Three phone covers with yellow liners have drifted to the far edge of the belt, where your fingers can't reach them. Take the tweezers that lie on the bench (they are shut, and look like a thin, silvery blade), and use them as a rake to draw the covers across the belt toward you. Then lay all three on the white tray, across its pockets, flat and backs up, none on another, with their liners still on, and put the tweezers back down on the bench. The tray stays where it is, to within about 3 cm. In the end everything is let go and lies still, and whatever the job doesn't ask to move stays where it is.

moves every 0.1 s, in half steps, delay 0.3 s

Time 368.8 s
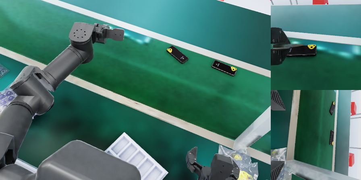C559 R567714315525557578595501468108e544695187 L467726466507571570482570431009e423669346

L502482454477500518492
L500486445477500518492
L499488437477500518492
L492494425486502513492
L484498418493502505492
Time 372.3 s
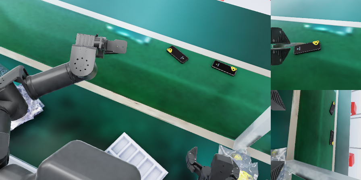C559 R567714315525557578595501468108e544695187 L465714433497575566487565425009e404674342

L501510537496498502492
L501498517493498503492
L503492507491500504492
L505494502492500506492
L504492505495500504492
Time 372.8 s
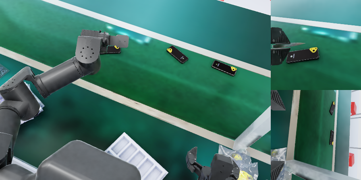C559 R567714315525557578595501468108e544695187 L465719444495576565489564424009e412674343

L506494504496500502492
L501496502
L503496501
hold
hold
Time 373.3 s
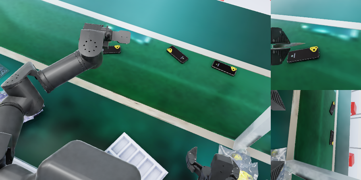C559 R567714315525557578595501468108e544695187 L466719444493579560487559421009e415672345

L502512499
L504526498
L500532496
L499528494496498502492
L499510492490496502492
L501496487486498502492
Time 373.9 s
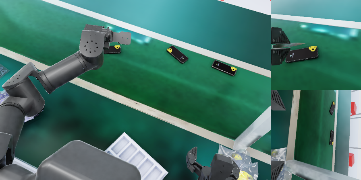C559 R567714315525557578595501468108e544695187 L466722444493579561487560421009e416672345

L502484484483502505492
L502484480481506511492
L504482474480510513492
L503484471480510513492
L500488459483512512492
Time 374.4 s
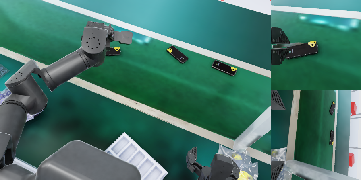C559 R567714315525557578595501468108e544695187 L467722440490587549484547413009e418669346

L499492448485514511492
L492498431492516508492
L491500419499518503492
L492508431498516501492
L499510452498512501492
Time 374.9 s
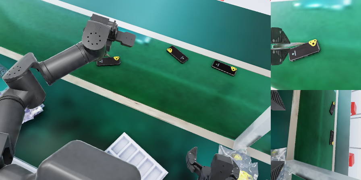C559 R567714315525557578595501468108e544695187 L466719427486592538470532410009e415665348

L499494478
L500478496e493472509
L500464509e497462514
L498456516
L499476507
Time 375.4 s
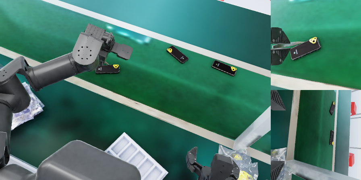C559 R567714315525557578595501468108e544695187 L465718417488592537462530412009e406666346

L499494503
hold
hold
hold
L504492500
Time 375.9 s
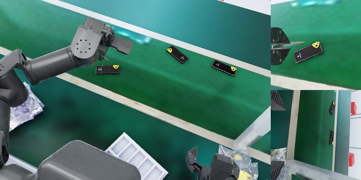C559 R567714315525557578595501468108e544695187 L465713419488592538462531413009e406662348

L509482500502502499492
L541486504512512497492
L569496503520518496492
L597510497524526494492e524512500
L610518498527532493492e530518498
L616516500530532494492
L616520502530532494492
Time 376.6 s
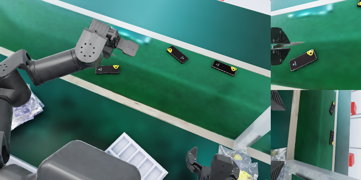C559 R567714315525557578595501468108e544695187 L478711421497586551454544423009e409663348

L615524505528532494492
L609524510528530494492
L608524512528530494492
L606526513528530494492
L596526520524524496492
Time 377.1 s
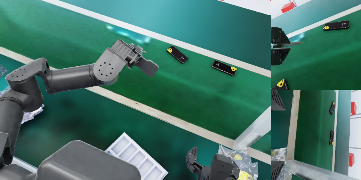C559 R567714315525557578595501468108e544695187 L510713423521567571439566456009e419669346

L584528523521520498492
L568528532514514498492
L555532537508508499492
L544526542
L534524542
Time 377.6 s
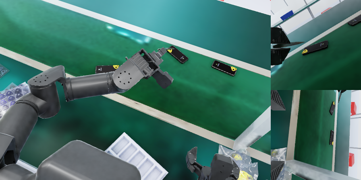C559 R567714315525557578595501468108e544695187 L535719428541549577436575486009e434672343

L517512530498498505492
L503502516495496509492
L500494509495498509492
L501494502493500509492
L499494503496500506492
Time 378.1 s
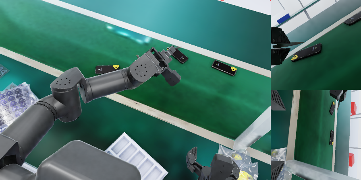C559 R567714315525557578595501468108e544695187 L543724436540551576434574486009e449669339

L502492504499500503492
hold
hold
hold
hold
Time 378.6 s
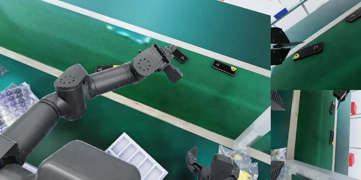C559 R567714315525557578595501468108e544695187 L543723436538555574430570483009e453666339

L503512497
L507526495
L504536494
L498538494
L491518495489494500492
L489502490480488500492
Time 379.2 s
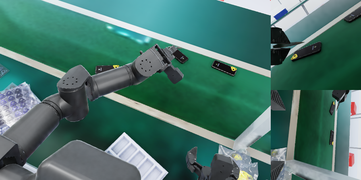C559 R567714315525557578595501468108e544695187 L545726435538555575431570484009e455666337

L488488488476484500492
L487484486476482500492
L483480481479488507492
L480478478484496513492
L476478475486498517492
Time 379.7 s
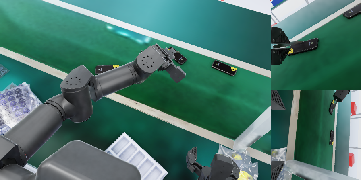C559 R567714315525557578595501468108e544695187 L542727432530567568433566465009e458663337

L473480473485500520492
L470482465484500522492
L462484462483500525492
L459486455484502522492
L453490453486500519491
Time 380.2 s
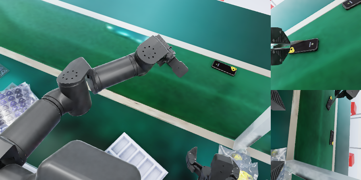C559 R567714315525557578595501468108e544695187 L534723424515581557424546454009e456659340

L446496447493500509491
L444500437498502505491
L436508428e398526527
L438508422
L435508426
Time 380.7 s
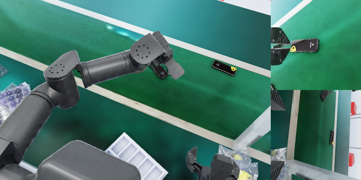C559 R567714315525557578595501468108e544695187 L520720412502587549420530449010e443659345

L438506427
L457504447
L474504465
L490488487
L500474500
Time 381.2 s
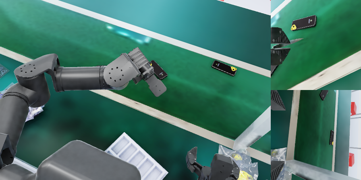C559 R567714315525557578595501468108e544695187 L504721395502588548419530450009e423663349

L508462508e505466511
L510458509e507462512
L506472508
L502492504
hold
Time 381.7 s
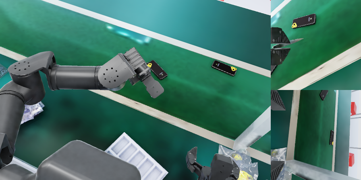C559 R567714315525557578595501468108e544695187 L504715394502588548419529450009e420660349

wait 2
L502494499498498496491
L503486497498496494491
L514492492495484478491
L525506487493474464491
L532524478490466452491
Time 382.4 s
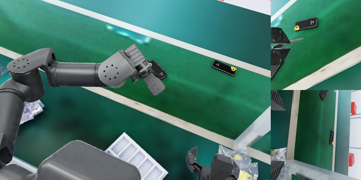C559 R567714315525557578595501468108e544695187 L505712394503588547420531449009e420660349

L537530471489462444491e489568474
L538532468488460442491e492582462
L538532468488458442491
L541534465485458439491
L540534465485458439491
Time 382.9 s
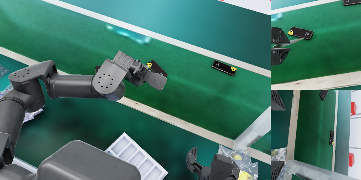C559 R567714315525557578595501468108e544695187 L513716391528584547460555426009e419674342

L534534468485456439491
L533538466483456440491
L530540469483456440491
L529540472483456440491
L523542473483458442491
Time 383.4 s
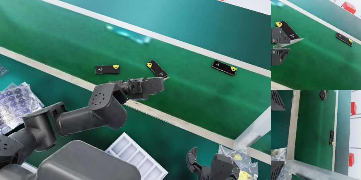C559 R567714315525557578595501468108e544695187 L526722384552565556523552418010e423700317

L520544476485460445491
L516544482487460449491
L518546481487462451491
L513560484491474469491e487502484
L509566485494488485491
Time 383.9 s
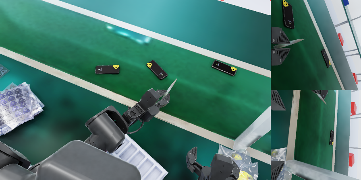C559 R567714315525557578595501468108e544695187 L535728378558540571572516432010e429713285

L504548494498496494491
L500534496
L497516499500500500519e484500524
L499506498500500500519e484500524
L501498502501500502515
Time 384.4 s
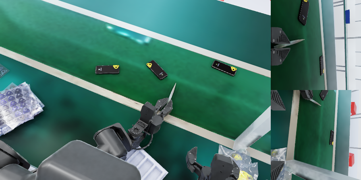C559 R567714315525557578595501468108e544695187 L538739375555534576581500442010e427713281

L502500499500500500506
hold
hold
hold
hold
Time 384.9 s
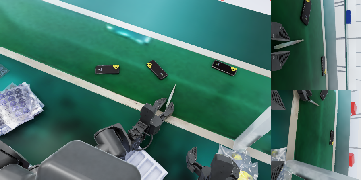C559 R567714315525557578595501468108e544695187 L537740375554535576581500442027e425713283

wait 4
R494504511502500499460 L500484500
R488506523504502498460 L500468500
R472516551506502498460 L480452515496508506537
R459522577510502498460 L459450531493516514537e446490576
R439530601512500497460e503534568 L416454569489526524527e420474622
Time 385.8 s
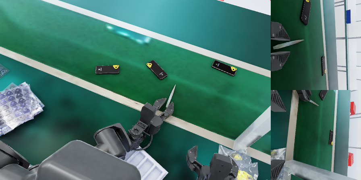C559 R566714317527556578595501467088e544697190 L537738375555535576581500442027e422712288

R431536613514502496467e495538583 L393470586487538536510
R426536621515502495480 L375472604486538539500
R426538621515502495491 L376480602484538539500
R428536621515502495500 L375486604484538539500
R430536620513502494500 L375492600483540542500
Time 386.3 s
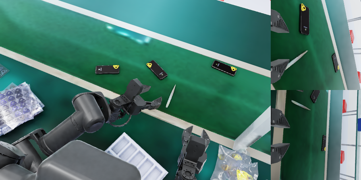C559 R555721341533545583593500463032e542704206 L517734387561561550558508419063e408702312

R439532605511502495500e484510599 L375498598482540545500
R447526593511502495500e493502590 L375500598482540543500
R467518564508500494500 L387502586484536539500
R475510539 L397504575486530534500
R490504517 L436502549492518521500e555470522
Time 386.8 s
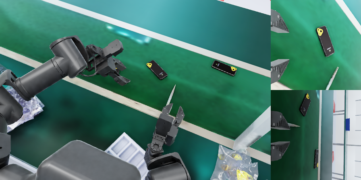C559 R540730369538533586592500460029e536709228 L486733409547588513518505402063e399673341

R494498507e531494517 L460502533497508512500e539488509
Re533494512 L489502509497504503500
R502498504 L500498504
hold
hold
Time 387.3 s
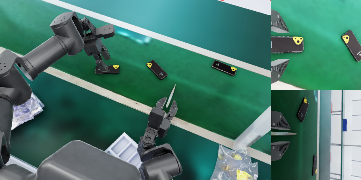C559 R538731374538531587592500460029e537709236 L470734421531595500501500400063e408661349

hold
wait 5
R499510507 L500514500
R499520513 L500528500
R500532520 L499546498
R501540523e511494530 L499554498
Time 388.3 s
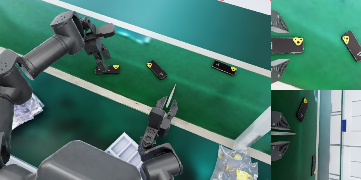C559 R538732374538531587592500460029e538708237 L471734421531595501501500400063e410661349

R499536513e518492527 L498542496
R501522506 L496526495
R499514503 L497512499498500501473
R498512501 L499506498498500501473
R497512497498500501472e514496507 L499502498500500500480
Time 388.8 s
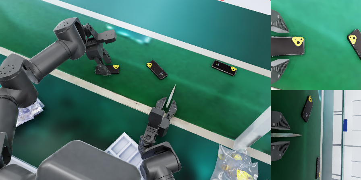C559 R538739378538531587592500460029e539707241 L470743421531595501501500400063e413664348

R497512497498500501472e514496507 L497502499500500500491
R497512497497498499481 L497504499500500500491
R496512495498498501493 L499504498500500500491
R496512495498500501493
R498512496498500501493
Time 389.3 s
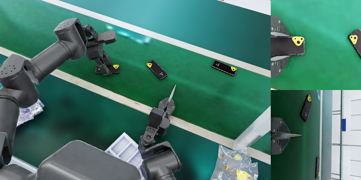C559 R538739379539530587591500459009e541707243 L471743421531595500501500400046e413664348

R498512496 L499490498
R498512496 L499476498
R498498496 L504456485500504500490
R498484496496500500493e527492506 L511442471502508499490
R505462511490494487493e546482526 L527452432501518497490
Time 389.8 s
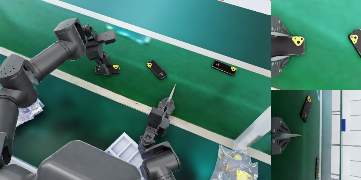C559 R538739379538529588591501460009e542706244 L470742420530595500501499400046e410663348

R512442532484486474493 L536468397501526497490
R522430556478482459493 L541486373500530500490
R528430571473476448493 L541494369500532500490e457524477
R539430575470474445493 L541498364500532500490e467528479
R551432572470474445493 L541498362499530498490
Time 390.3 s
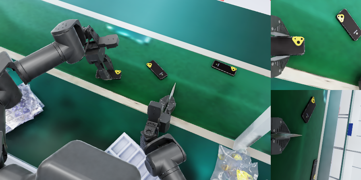C559 R540735382537538585593478469009e550701251 L475733401530595495486500401046e399663346

R576438561469474444493 L540494367501532497490
R600442550468476442493 L538496366501532497490
R627450537469476444493 L535498365500532500490
R638454527472476445493 L535496365500532500490
R650466514472480447493 L538496366500532500490
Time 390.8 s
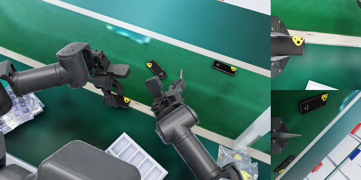C559 R555725396537548580573432507009e563682270 L485733366528595487459500409046e394668342

R642470510475480452493 L538498366500532500490e533530496
R628476514477482458493 L533496381500528500490e536528497
R618480516480484463493 L529498391499524498490
R588494532487488475493 L518498431499516498490
R573504543493494483493 L512496458500510500490
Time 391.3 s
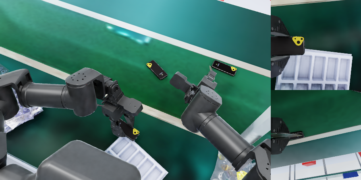C559 R589720400543552574535415539009e576661277 L494733333523595480437499423046e398672342

R540514548497496493493 L506498484
R528514549 L504496494
R514510531497500499493 L502496504
R504504514494500501493 L502496504
R496492511492498501493 L502496504
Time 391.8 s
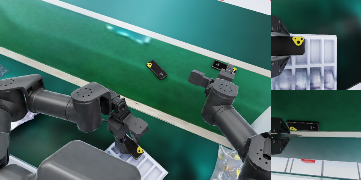C559 R605722410545552573522415547009e573656282 L497733322521595478431499428046e403674342

R497486508490498502493
R495484509494498501493
R495486509
R494492507
R496494506
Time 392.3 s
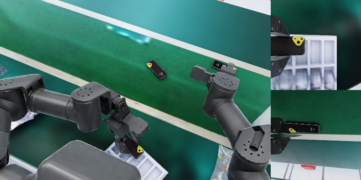C559 R606724411545559568524419554009e568655286 L497733323522595478431499428046e403674342

R498494505
R496494506
R497494503
R499496503
hold
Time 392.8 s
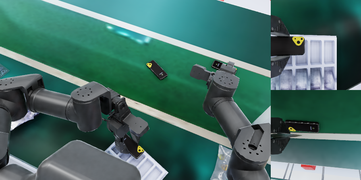C559 R606723411545559568524419554009e567655287 L497732323522595478431499428046e403674342

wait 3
R497512503 L502516499
R497522508 L504530498500502500490
R493530505 L500534496
R496528502498500501493 L498528496
R496514495493502505493 L498516496500500500517
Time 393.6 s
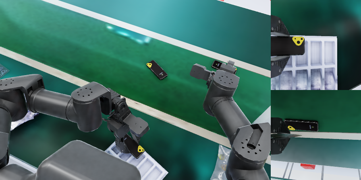C559 R605724412544558568523419554009e566655287 L498735323522595479430500428046e403675342

R492502491489506509493 L498508496500500500517
R486490487486504508493 L499502498500500500513
R480484485483500507493 L499502498500500500505
R479482481476500506493 L499488498
R477480477474500505493 L499474498
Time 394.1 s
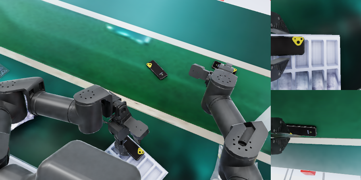C559 R604727411543565562528424559009e563655289 L498738323522595479430500429061e403676341

R471480473476500504493 L492452521
R469484470476500506493 L481436541
R464486463475500507492 L461442582
R461486456472500506492 L447454608
R454490450476498504492 L437464627
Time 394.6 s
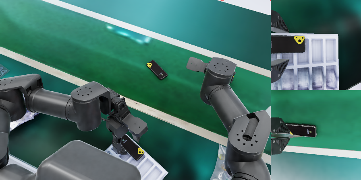C559 R598723403539580545532442575009e565646291 L495730326521595478430499429061e400672342

R451494443480498504492 L436464628
R450498430488498503492 L441470615
R449500422e552492460 L449474603e478484494
R446504416e552502458 L467482569e490492498
R442506416 L478490544
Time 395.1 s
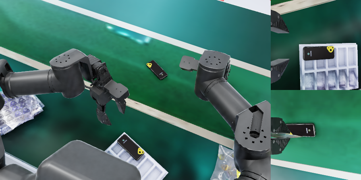C559 R587721389536589529534458584009e569639288 L479721354521595478429500429061e387663342

R441506419 L491494519
R444504422 L498494510
R457504442 L503496501
R473502462 L503496501
R489486485
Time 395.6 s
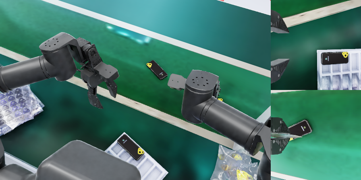C559 R574721368537588529533458585009e579638280 L474718364522595479430500429061e385660341

R497474499
R504462509 Le497486503
R506462508 Le497484503
R504478505 L496502502
R503492503
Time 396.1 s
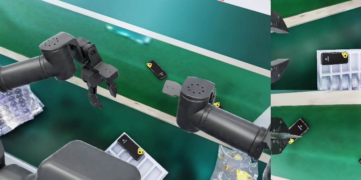C559 R571717364536589529533459585009e581636278 L474718364522595478430500429061e385660341

hold
hold
hold
hold
hold
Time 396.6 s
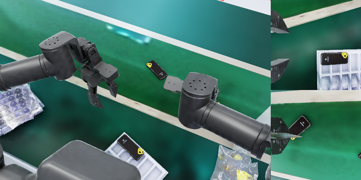C559 R572714365536589529533459585009e581634278 L474718364522595479430500429061e384659342

hold
hold
R494492502
R492482506502496499492
R471486528507482497492
R451496543514468496492
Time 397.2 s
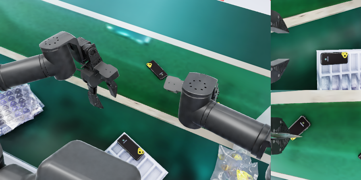C559 R572714365536589529533459585009e581634278 L474718364522595479430500429061e384658342

R431504558517458495492
R422510566519452494492
R418512573521448493492
R422514575521448493492
R428514579521450493492
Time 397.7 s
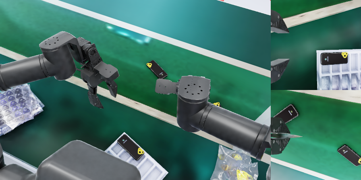C559 R558711379527582550505447584009e580634279 L474718364522595479430500429061e384658342

R428514581521452493492
R438516579518456492492
R444516577517460493492
R453518573511470495492
R458522568507480497492
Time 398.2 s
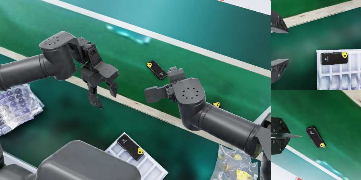C559 R537713400502569573465432565009e576638282 L474718364522595479430500429061e384658342

R462526564506490498492
R465534559
R475524537497500499492
R485512520495500498492
R496500511491500495492
